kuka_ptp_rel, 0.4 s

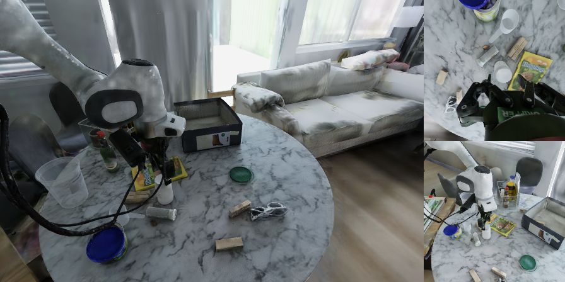R joints -11 12 -5 -132 3 146 -4, 511 -144 107, 0 0 -100, 25 97 0, 74. Camera 216 -545 561, 67 48 -56, 58 -82 0

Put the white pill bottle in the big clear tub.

PTP_REL {A1 -0.05, A2 1.17, A3 0.08, A4 0.04, A5 0.23, A6 1.13, A7 -0.18}
GRIP(73.6)
